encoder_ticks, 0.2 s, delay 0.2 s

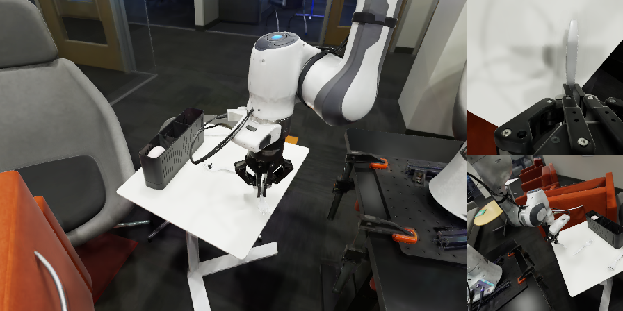R joints -23 28 13 -146 -43 170 -74, 416 -1 60, 1 1 -100, -96 -27 -1, 8. Camera 403 480 532, 13 -78 -61, -98 -18 2
1790,2371,2200,390,1556,3987,1201,8

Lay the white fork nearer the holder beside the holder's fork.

1782,2369,2206,394,1565,3979,1188,0
